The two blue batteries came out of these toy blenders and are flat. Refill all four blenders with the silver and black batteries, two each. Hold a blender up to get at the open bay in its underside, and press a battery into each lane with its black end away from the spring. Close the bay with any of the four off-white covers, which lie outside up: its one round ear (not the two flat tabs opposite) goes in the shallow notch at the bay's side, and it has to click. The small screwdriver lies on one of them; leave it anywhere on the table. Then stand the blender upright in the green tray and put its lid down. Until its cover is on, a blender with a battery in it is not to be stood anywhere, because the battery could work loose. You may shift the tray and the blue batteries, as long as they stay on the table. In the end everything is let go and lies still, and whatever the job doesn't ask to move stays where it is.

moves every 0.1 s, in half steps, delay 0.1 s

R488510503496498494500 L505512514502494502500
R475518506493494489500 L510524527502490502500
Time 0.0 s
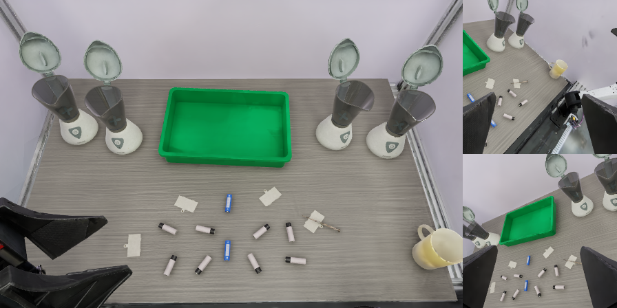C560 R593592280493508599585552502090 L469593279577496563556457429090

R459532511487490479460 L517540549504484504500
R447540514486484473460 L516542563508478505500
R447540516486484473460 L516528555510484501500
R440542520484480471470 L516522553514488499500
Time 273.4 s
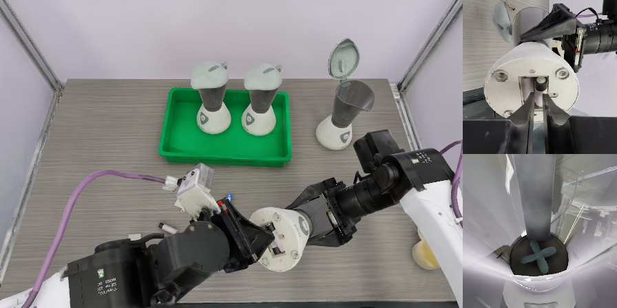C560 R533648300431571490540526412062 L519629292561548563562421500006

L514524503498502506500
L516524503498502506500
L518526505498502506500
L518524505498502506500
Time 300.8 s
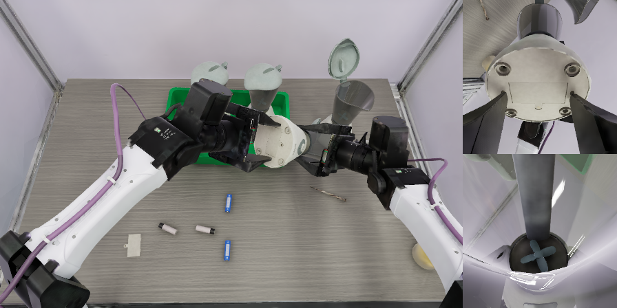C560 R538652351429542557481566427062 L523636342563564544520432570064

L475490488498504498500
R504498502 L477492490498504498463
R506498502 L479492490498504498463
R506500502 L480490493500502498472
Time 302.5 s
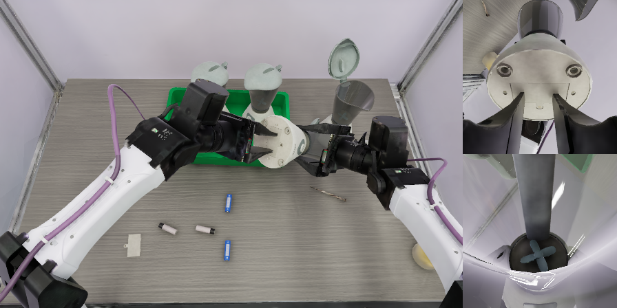C560 R538652351430542557481567428062 L523637342565563543520432570028

R494496496 L525520510
R494496496 L510508503
R494496496 L494498496
R494496496 L483490491
R494496496 L473482484
R494496496 L467474480500500502537
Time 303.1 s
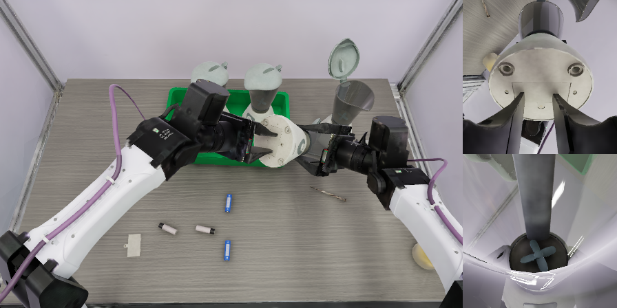C560 R538652351430542557481566427062 L523637341564564542521432570028

R496496496 L465472480500500500537
L473484488500500502527
L486498493
L496510496
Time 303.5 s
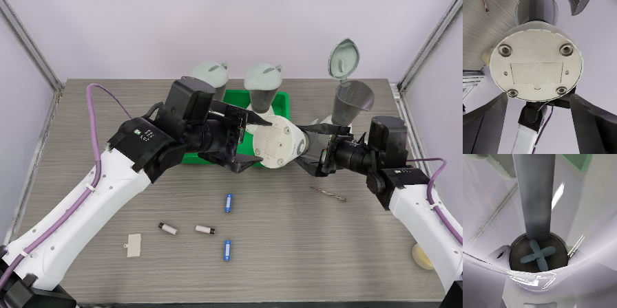C560 R538652351429542556481566427062 L518631339565562544520431570064

L500512498
L500510500
L502510500
L502508500
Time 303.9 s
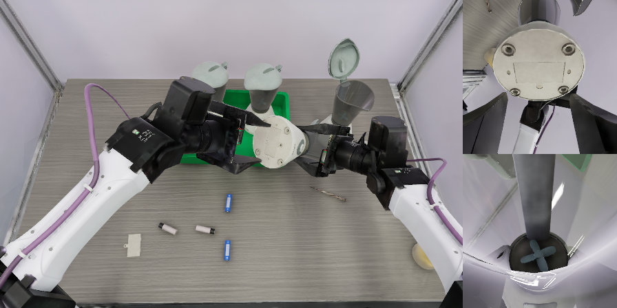C560 R538652351429542556481565427062 L518632339565563543521432570064

L502508502
L502506502
L502504502
L504504502
L504504502
L502504502
L502504504
L502502504
hold
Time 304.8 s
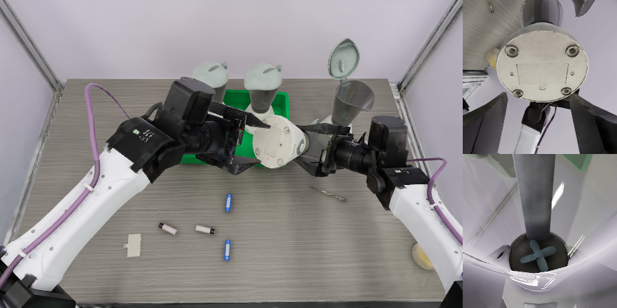C560 R538651351429542556481566427062 L518633339564564542521432570064

hold
L500496502
L498494502
L498494502
L500494500
L500494500
L500494500
L498494502
L500494500
L484484495506500500500
L469472488510502503500
R492494499506498494490 L449460482523504512460
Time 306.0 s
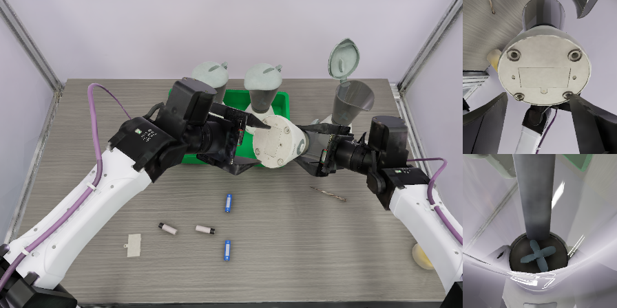C560 R538651351429542556481566427062 L518634339564564542522432570064

R484486497511494489490 L431450477535506516460
R472472494521490479490 L425448479542506523460
R466464494530488470490 L425460483546506527474
R470466498537490462490 L426486493544506533478
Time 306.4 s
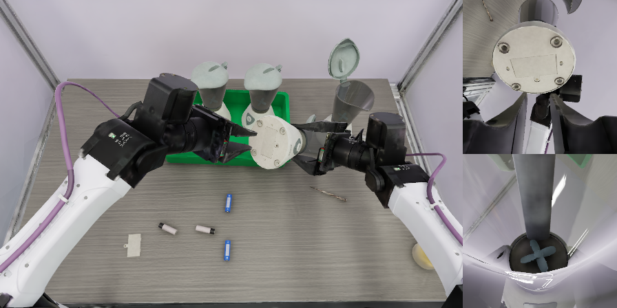C560 R534647350427541555489572431062 L509623336562559552528422555009

R476472502539492459490 L430506501542504537491
R483484513539494457490 L429514511541504539500
R487492519539496455490 L429512517543502539500
R488500529541496455490 L424508527545502537500
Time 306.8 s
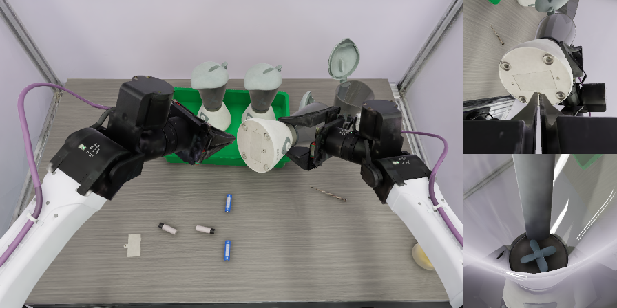C560 R528639349430541558506585447062 L500624336554558561542419540000

R487506537541496455490 L421504535548502535500
R487516547539496455490 L419506544548502535500
R482526555539498453490 L418508548548504535500
R476536558537496453490 L418512554546504535500
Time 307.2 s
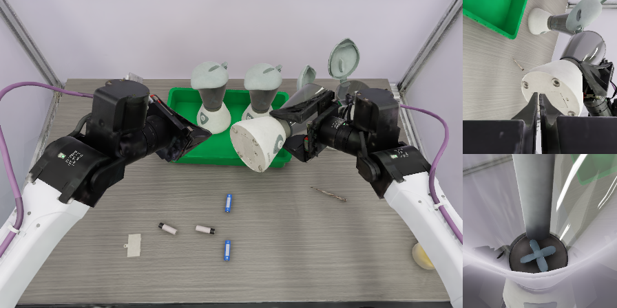C560 R525635352433540563525591468062 L488625341545553572556420524000

R468540558537496455490 L420514557546504535500
R479534549528498466490 L445506540536504525500
R471534546530496468490 L447504540536506525500
R459530543534494468490 L443502540536506527500
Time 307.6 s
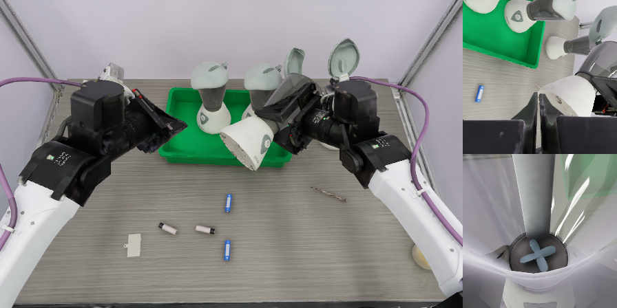C560 R520639355436543564541589482062 L478629348538548579567427512000

R463522543530496474490 L449502535531504520500
R445524538534492472490 L443506538532504524500
R437526534534490472490 L447506538534506524500
R451522535532494476490 L460502529531508520500
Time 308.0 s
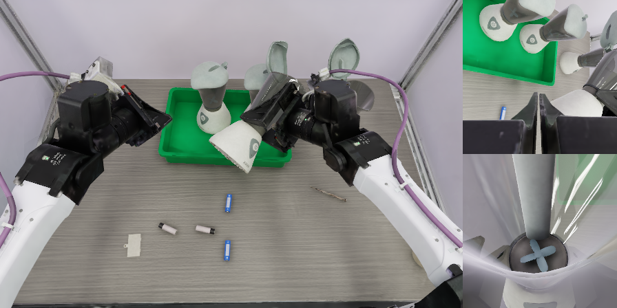C560 R511642356435543563553585496062 L468632354532542585576435504000

R440526530532490478490 L454500533533506522500
R436528528534490478490 L456496533534506524500
R444522528531492480490 L462496527533506522500
R432526523533490480490 L456496529532504524500
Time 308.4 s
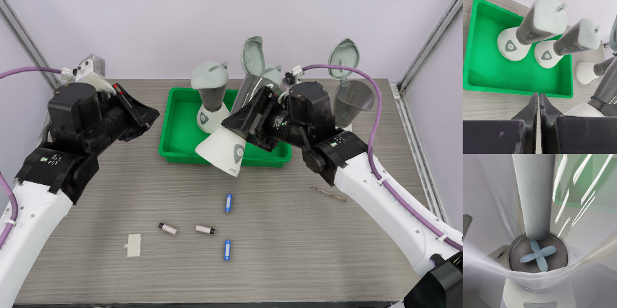C560 R501645355433542561560579511062 L460634360528536589583444497000

R428526519533488480490 L460494531534506526500
R438522524533492482490 L466492528532506524500
R430524523535490482490 L462494529532504528500
R426528523537490481490 L462496531534504530500
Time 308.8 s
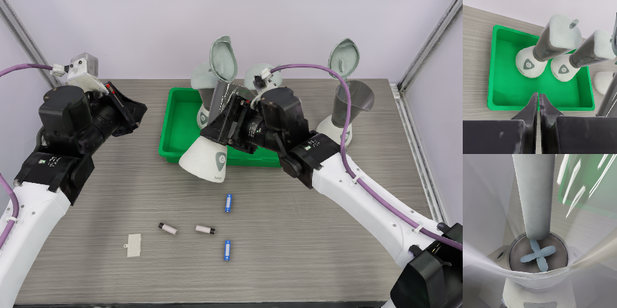C560 R490649353429542557564572526062 L454634364525528593589455490000

R438522526535494484490 L468498528530504526500
R432526529539492483490 L464502534530502530500
R428526531543492481490 L461504537532502532500
R445518536539496487490 L470506532526502526500
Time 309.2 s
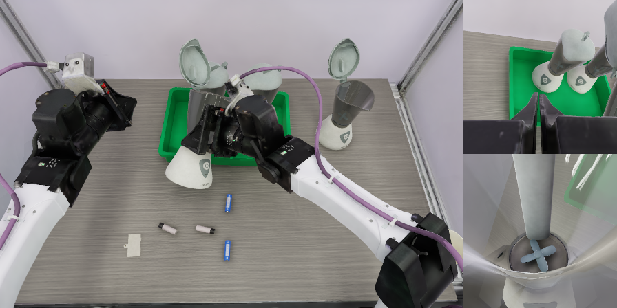C560 R480653352427541555566563541062 L448633368521519596594469485000

R445518546545498485490 L464512532526502530500
R448518556549500483490 L462510533530500532500
R450516583557502482490 L451510537533500538500
R453516597562504480490 L443516538535498543500
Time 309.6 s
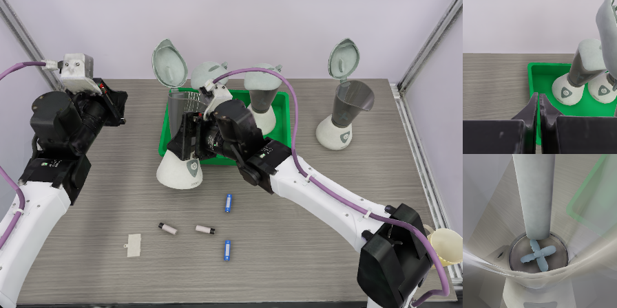C560 R471656355426537556567549556062 L442635373518511598598484484000

R470516610562510478490 L460510527526500532500
R485512621562516478490 L479502515519502521500
R497502598549516485490 L498494506513504511500
R509500599547518487490 L502496500510504505500
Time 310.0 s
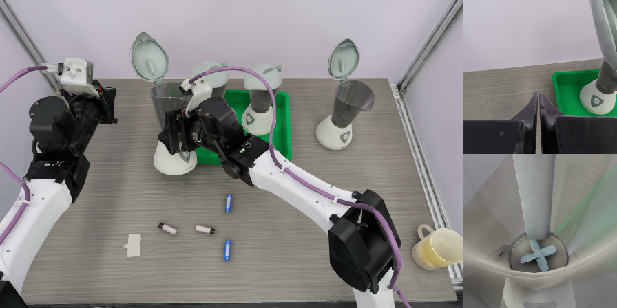C560 R466660366428531562569529566062 L436636377515504599599498485000

R519502600545520489490 L502502500506504502500
R521500604545520489490 L502508498
R527510600539522491490 L502510498
R532516586533522492490 L500510498
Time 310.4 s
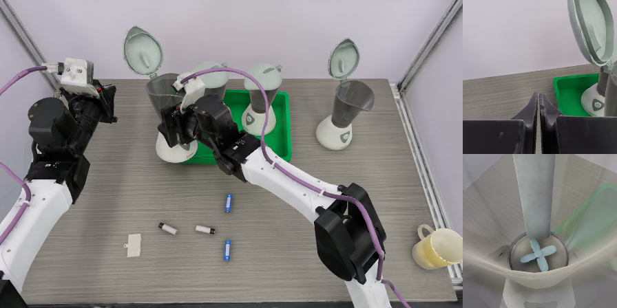C560 R465661375430526567571515568062 L436636377517502599599500483000

R529514574526520494490 L500506500
R524508564524518498490
R520504556522516500490
R520504554522516500490
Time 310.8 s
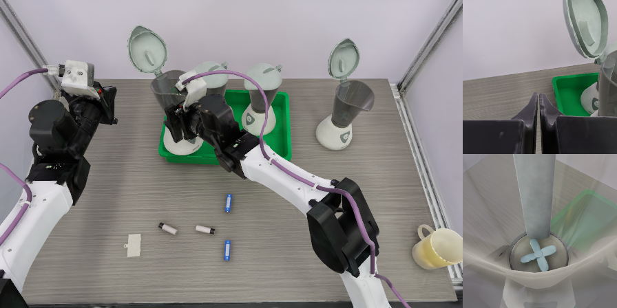C560 R467665380433524570573508567062 L437636377517501599599500483000

R522504554520518499490 L498504500
R524506554520518499490 L498504500
R524508554518518499490
R523506550516518501490
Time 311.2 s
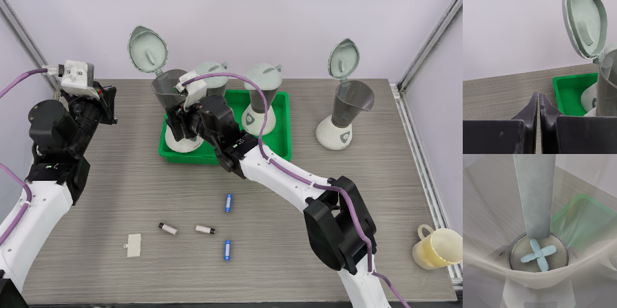C560 R468666382434522572574505567062 L436636377517501599599500483000

R521502544514516501490
R519496539514516503490
R519492537514516503490
R518492535514516503490
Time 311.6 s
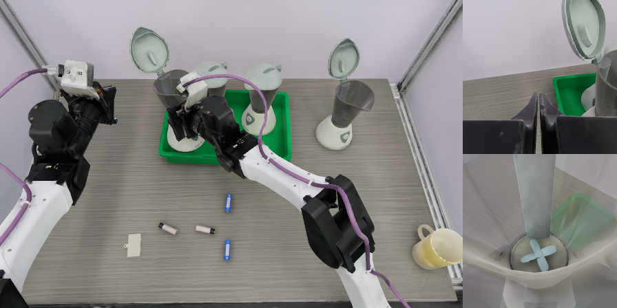C560 R468667383434522572574504567062 L436636377517501599599500483000

R520494535514514503490
R518496531512514503490
R514496525508510503490
R509496515504506500490
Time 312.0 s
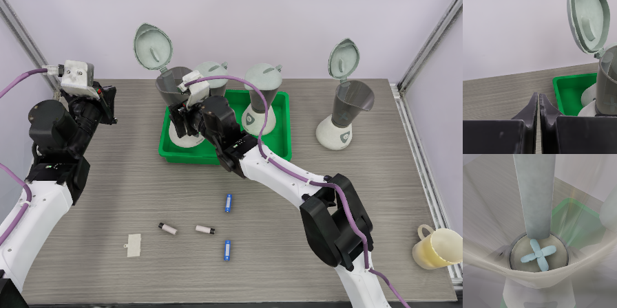C560 R470667387438518577578501563062 L436636377517501599599500483000

R502494504
R494494498
R494496494
R494500494
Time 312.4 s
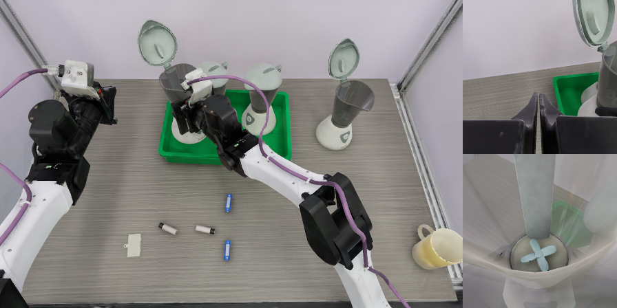C560 R471666388440516578579500561062 L436636377517502599599500483000

R496502496
R498502496
R498504498
R498502498
R498502496
R498502498
R500504498
hold
R500504498
R500504498
R500504498
hold
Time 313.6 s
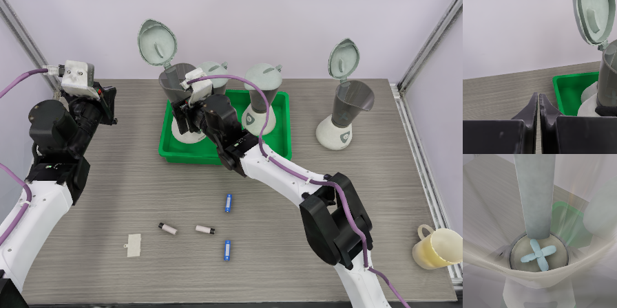C560 R471666388440517578579500561062 L436636377517502599599500483000

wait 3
R498510498
R498520498
R500530498
R500540500
R500564500
R502590498
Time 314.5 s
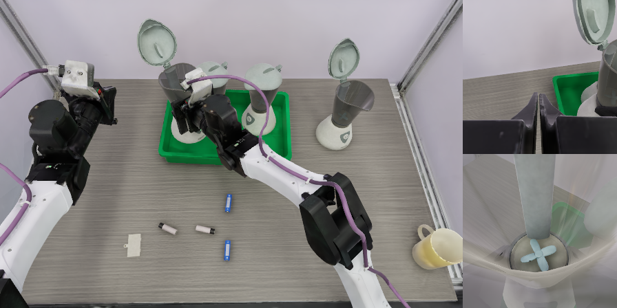C560 R471666388439515578579500562062 L436636377517502599599500483000

R502606496
R502608496
R504588496 L487500513502498500500
R504566496 L472498526504494498500
